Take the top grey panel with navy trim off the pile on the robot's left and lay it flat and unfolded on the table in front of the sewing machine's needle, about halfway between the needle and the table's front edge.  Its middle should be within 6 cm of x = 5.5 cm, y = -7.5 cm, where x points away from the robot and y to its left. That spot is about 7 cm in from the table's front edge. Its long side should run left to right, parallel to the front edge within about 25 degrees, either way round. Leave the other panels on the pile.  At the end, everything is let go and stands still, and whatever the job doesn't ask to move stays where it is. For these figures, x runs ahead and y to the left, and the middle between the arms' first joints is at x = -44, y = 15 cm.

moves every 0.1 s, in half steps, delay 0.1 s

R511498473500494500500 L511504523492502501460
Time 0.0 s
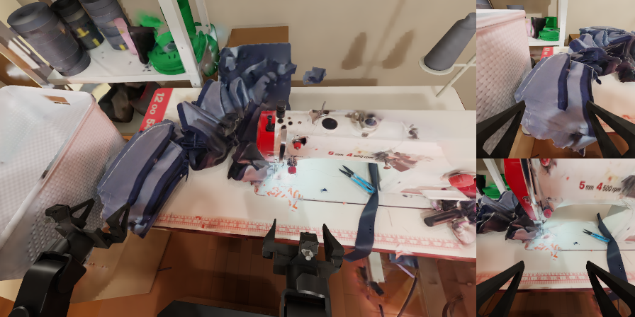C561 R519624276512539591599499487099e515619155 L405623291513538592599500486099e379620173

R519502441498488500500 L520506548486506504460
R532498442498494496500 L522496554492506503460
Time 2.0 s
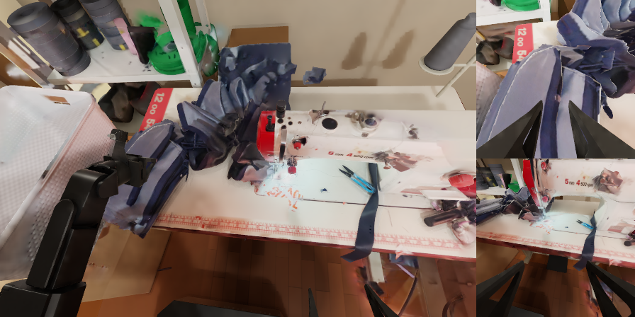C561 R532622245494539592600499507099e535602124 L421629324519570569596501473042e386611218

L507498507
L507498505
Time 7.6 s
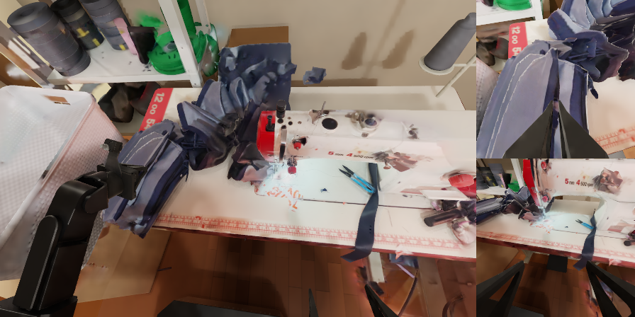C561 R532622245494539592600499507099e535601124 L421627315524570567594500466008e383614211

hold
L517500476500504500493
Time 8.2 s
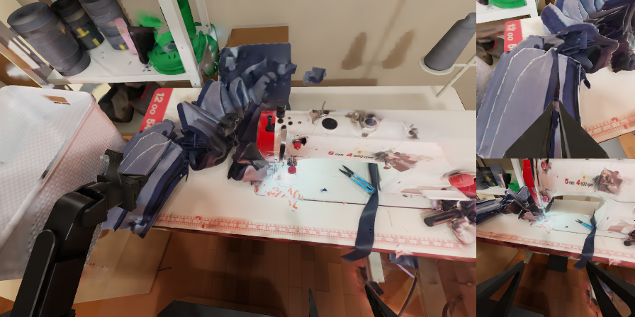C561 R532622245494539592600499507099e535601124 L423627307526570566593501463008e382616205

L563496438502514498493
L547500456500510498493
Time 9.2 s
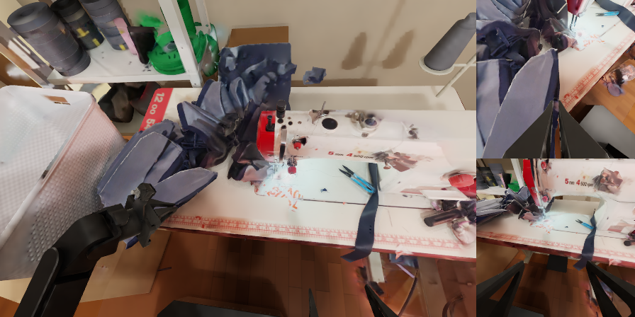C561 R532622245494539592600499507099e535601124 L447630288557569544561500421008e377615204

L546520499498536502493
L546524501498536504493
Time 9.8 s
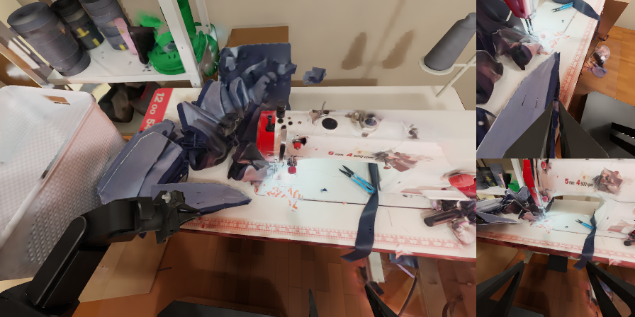C561 R532622245494539592600499507099e535601124 L461633284570569520527501404008e377609218

L550524498496522504493
L558518499496516504493
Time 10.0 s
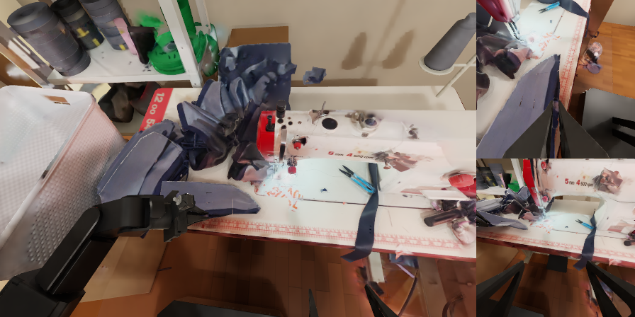C561 R532622245494539592600499507099e535601124 L467636283571569511515500401008e379607224

L568518494498520502493
L577520491498524502493
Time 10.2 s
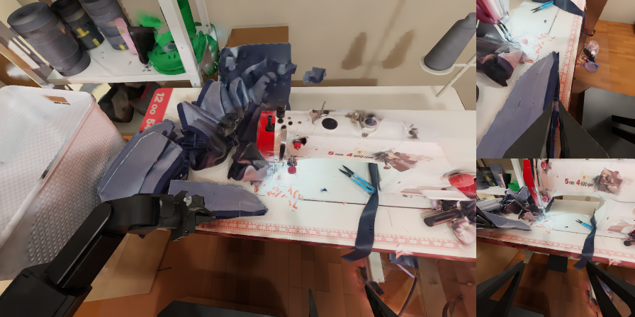C561 R532622245494539592600499507099e535601124 L471638282572569507510500401008e382605226

L578516493498516502493
L574516495498510504493
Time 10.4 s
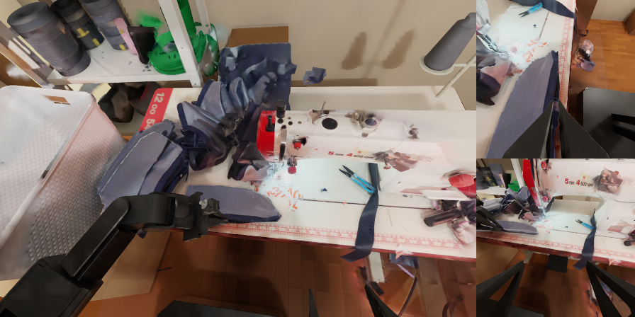C561 R532622245494539592600499507099e535601124 L480639280572569501501500400008e389604231

L577518489498510502493
L554510496498506502493
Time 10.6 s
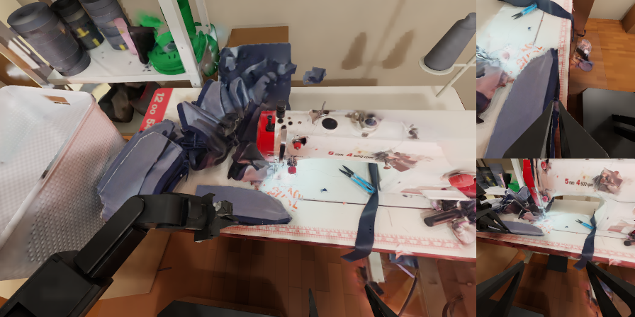C561 R532622245494539592600499507099e535601124 L485641279572569499499500400008e392603232

L552508498500504504493
L562510499500504504493
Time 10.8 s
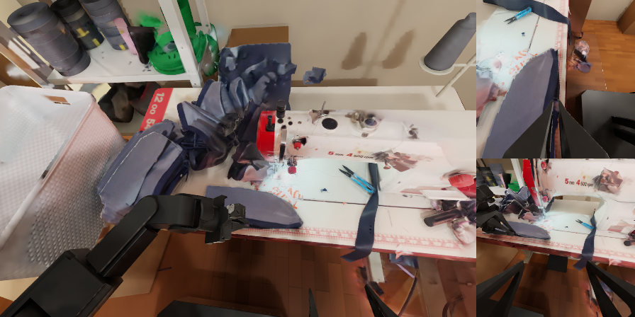C561 R532622245494539592600499507099e535601124 L490642278572569498497500400008e397602234

L579508491498506502493
L562500493
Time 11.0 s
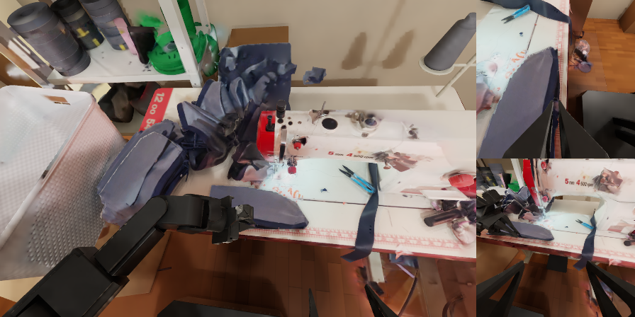C561 R532622245494539592600499507099e535601124 L496643278572569497496500400008e401601235

L544504497e533472526
L539510504e529470529
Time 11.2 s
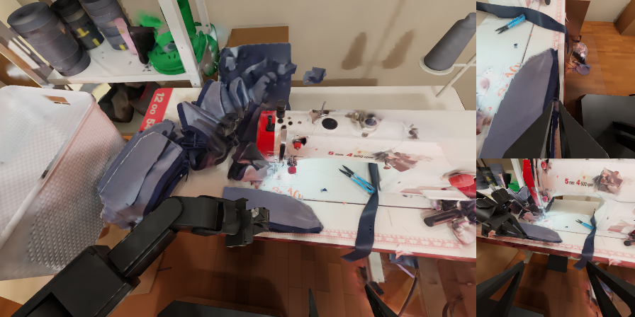C561 R532622245494539592600499507099e535601124 L503642276573568496495499400008e406599236

L534512502503504508493
L534508502503504506493
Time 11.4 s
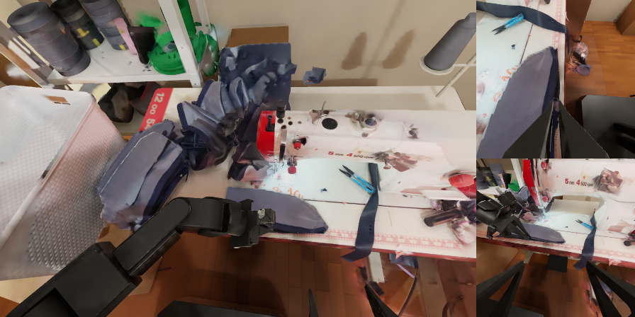C561 R532622245494539592600499507099e535601124 L505644276572569496495499400008e407597238

L530500499
L525500503
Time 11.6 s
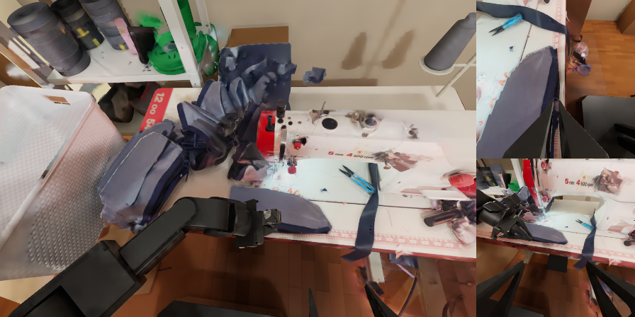C561 R532622245494539592600499507099e535601124 L508644275572569495494499400008e410596239

L519504508
L521504506
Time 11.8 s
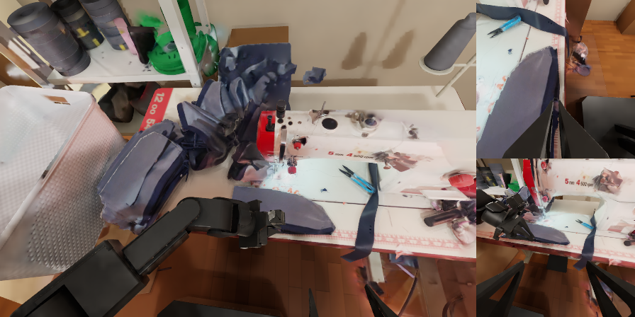C561 R532622245494539592600499507099e535601124 L509645275572569495494499400008e412595239

L523502503
L521500504e518474520
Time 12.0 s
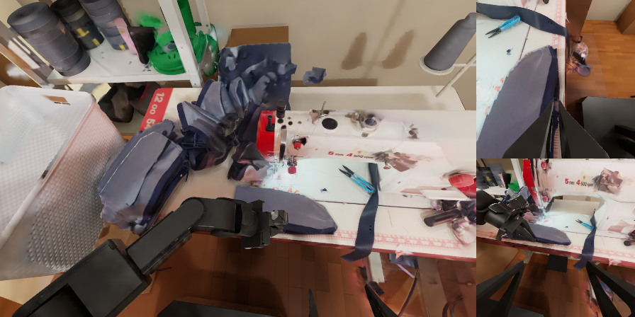C561 R532622245494539592600499507099e535601124 L512645275572569495494499400008e413594240

L519502504e517472522
L509504507505502506493
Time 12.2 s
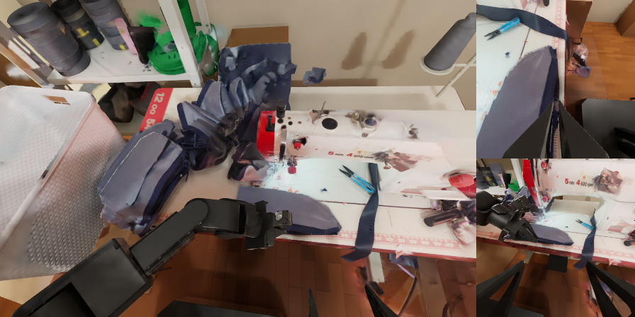C561 R532622245494539592600499507099e535601124 L514645274573569495493499400008e414593241

L503506510
L505500506
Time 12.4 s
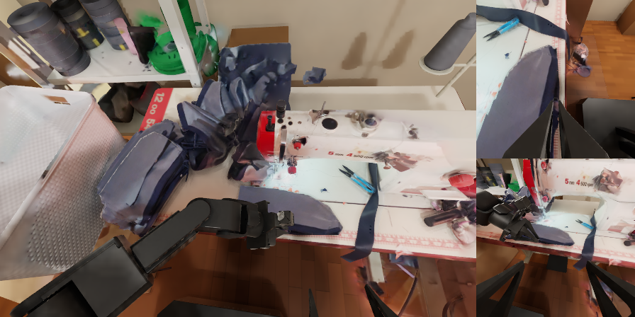C561 R532622245494539592600499507099e535601124 L514645275572569495494499400008e415592242

L505500506
L507498505
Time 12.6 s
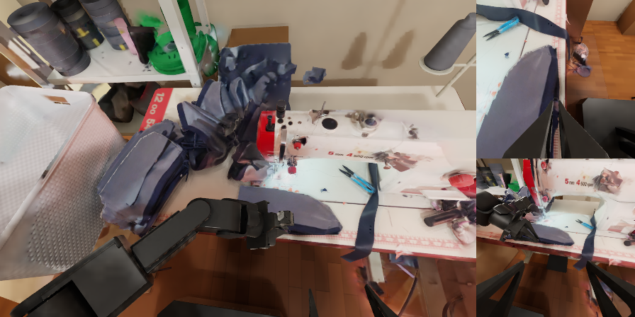C561 R532622245494539592600499507099e535601124 L513645275572569495494499400008e415592242

L505500506
L505498506
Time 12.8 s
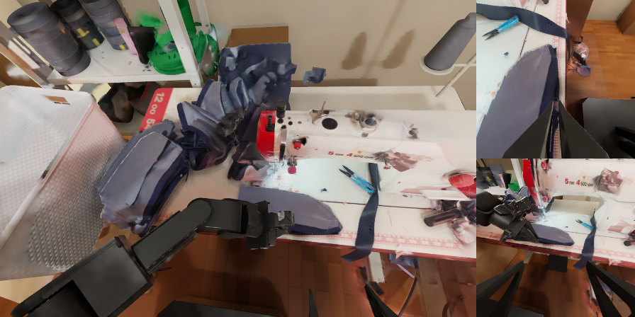C561 R532622245494539592600499507099e535601124 L514646275572569495494499400008e415592242

L502498504
hold
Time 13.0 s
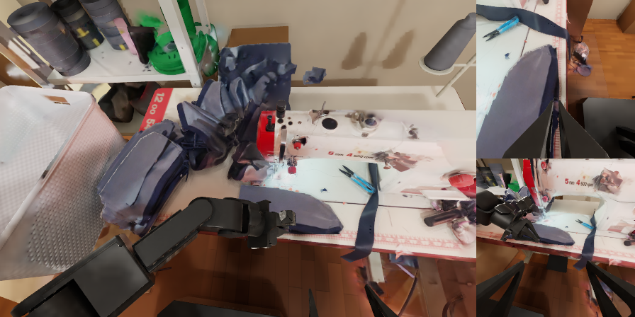C561 R532622245494539592600499507099e535601124 L514645275571570496494500400008e416591242

hold
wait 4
L500498502500500500535
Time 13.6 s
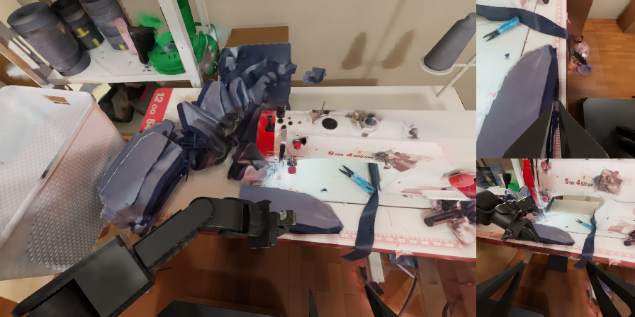C561 R532622245494539592600499507099e535601124 L514645275571570496494500400008e416591242

L500498502500500500535
L498486500500500500526
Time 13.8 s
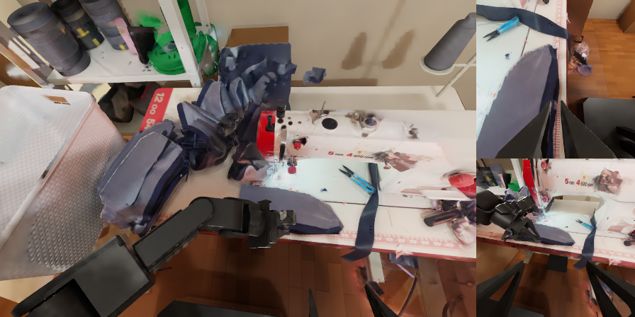C561 R532622245494539592600499507099e535601124 L514645275571570496494500400025e416591242

L496476498500500500506
L487446493
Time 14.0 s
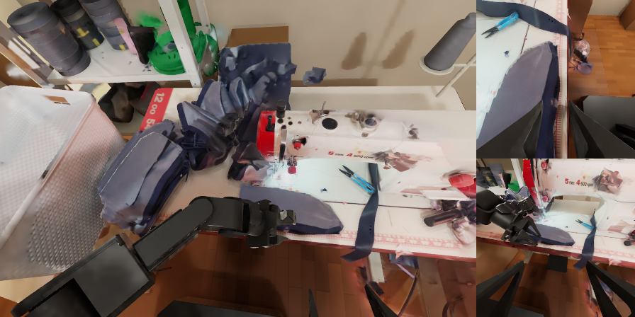C561 R532622245494539592600499507099e535601124 L514645275569572496494500400041e416591242

L476422487499502494500e445520494
L448418484501500492500e420528489
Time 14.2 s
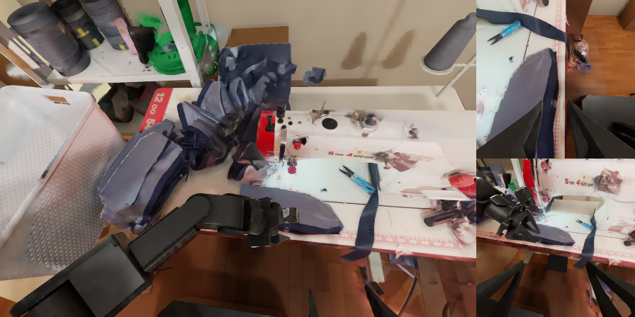C561 R532622245494539592600499507099e535601124 L513638275570572495493499400041e414591242

L427430478
L436446469501502494500
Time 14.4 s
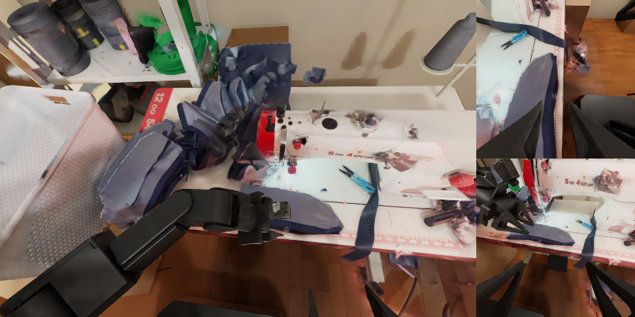C561 R532622245494539592600499507099e535601124 L508631275569572496494500400041e407593242

L451454475501502494500
L472472485
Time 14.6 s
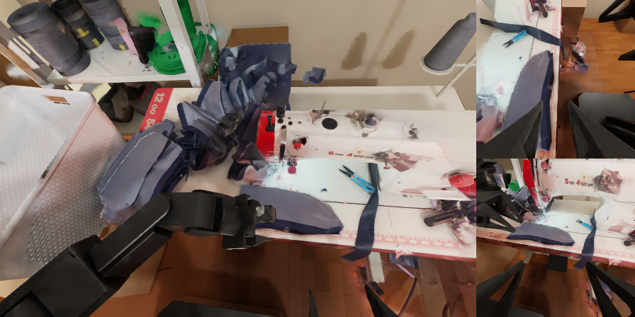C561 R532622245494539592600499507099e535601124 L502626272570572495493500400041e401596240

L487490491
L493504491
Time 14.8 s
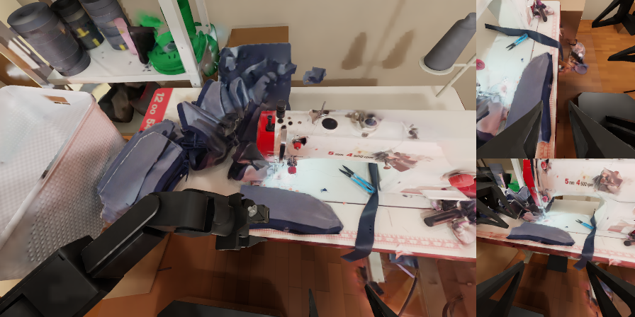C561 R532622245494539592600499507099e535601124 L500623272571571495493501400041e398596240

L493506491
L493506495
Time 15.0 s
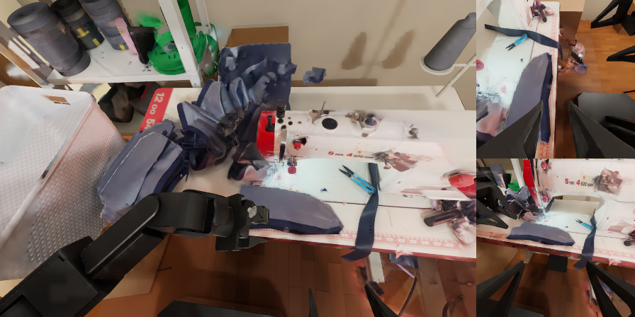C561 R532622245494539592600499507099e535601124 L500623271571570495493501400041e398597240

L494502499
hold
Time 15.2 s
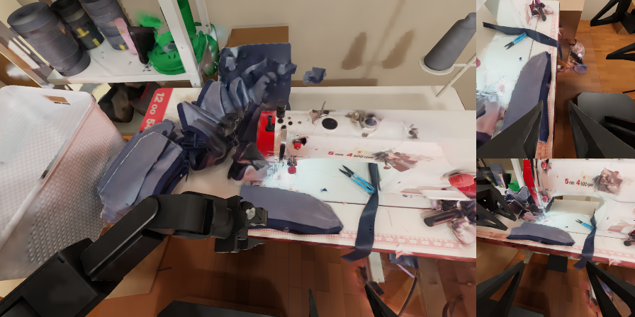C561 R532622245494539592600499507099e535601124 L499624271571570495493500400041e398597239

hold
hold
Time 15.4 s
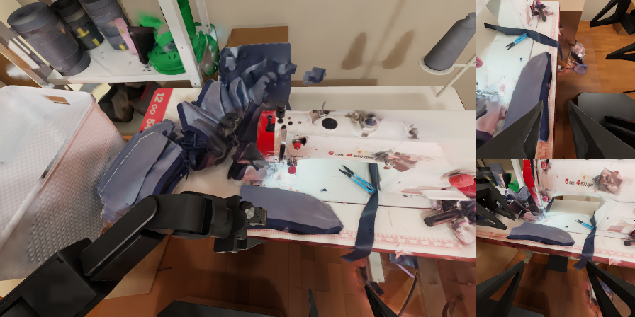C561 R532622245494539592600499507099e535601124 L499624271571570495493500400041e397597239

hold
hold
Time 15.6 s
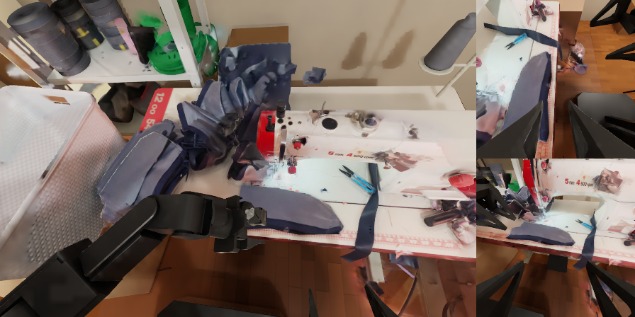C561 R532622245494539592600499507099e535601124 L499624271571570495493500400041e397597239

hold
hold
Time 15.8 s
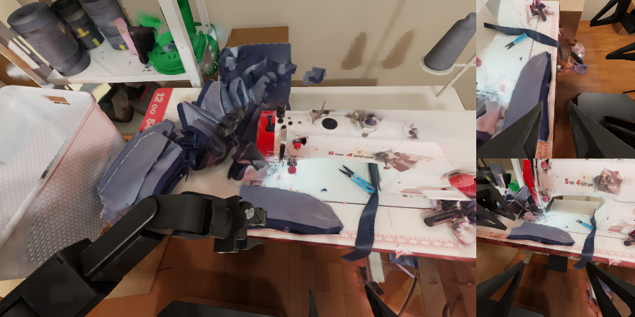C561 R532622245494539592600499507099e535601124 L499624271571570495493500400041e397597239

hold
hold
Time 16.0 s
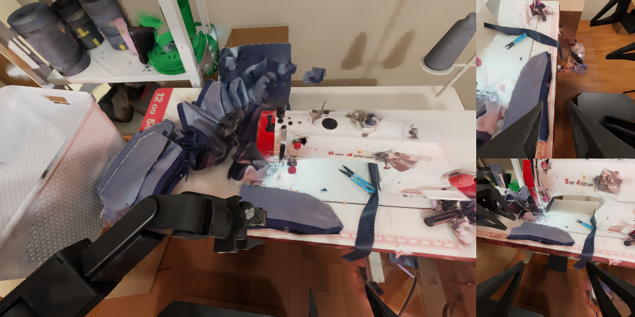C561 R532622245494539592600499507099e535601124 L499624271571570495493500400041e397597239

hold
hold
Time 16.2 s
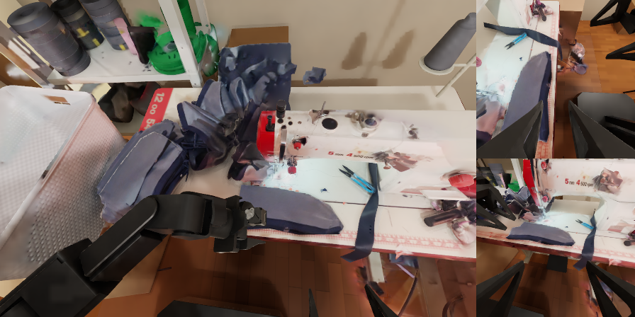C561 R532622245494539592600499507099e535601124 L499624271571570495493500400041e397597239

hold
hold
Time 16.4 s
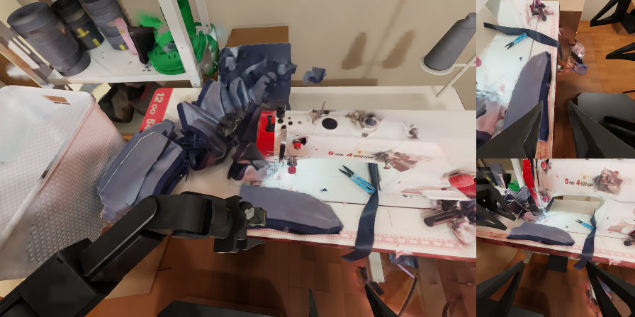C561 R532622245494539592600499507099e535601124 L499624271571570495493500400041e397597239

hold
hold
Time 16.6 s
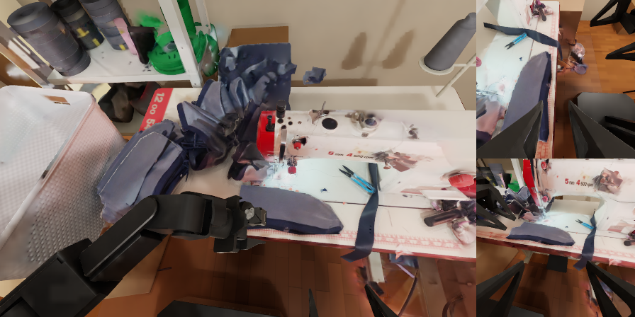C561 R532622245494539592600499507099e535601124 L499624271571570495493500400041e397597239

done
